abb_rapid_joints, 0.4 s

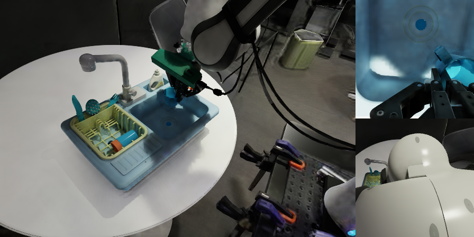R joints -10 17 3 -133 0 158 90, 550 -67 99, 14 0 -99, 98 -12 13, 4. Camera 319 436 547, 29 -65 -70, -86 -49 10
MoveAbsJ [-10.0,17.2,2.9,-133.4,0.4,158.4,89.9], vmax, fine, tool0;
g_MoveTo 3.6;

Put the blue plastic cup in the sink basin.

MoveAbsJ [-9.3,19.3,1.9,-134.5,-0.6,163.1,91.1], vmax, fine, tool0;
g_MoveTo 0.5;
